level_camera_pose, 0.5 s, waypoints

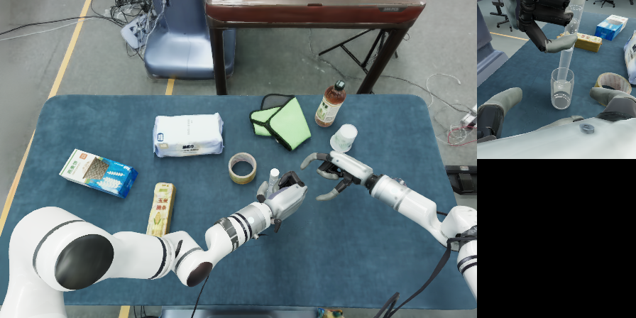R 184 712 248, -86 40 -32, -35 -1 94, 80, tips -6 81 139, -10 149 145, -19 82 91, -37 86 78, -52 84 64. L 76 686 235, -22 62 75, 97 3 25, 19, tips -30 95 114, -26 113 152, -7 82 92, 3 93 75, 22 93 73. Camera 895, -1 91 40, 100 1 0
R546678312414540468465499594080t500500500i500500500m500500500r500500500l500500500 L519672309478562575597503525019t500500500i500500500m500500500r500500500l500500500

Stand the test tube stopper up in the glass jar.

R546678312414540468465500594086t500501500 L519681309480566572597503525000
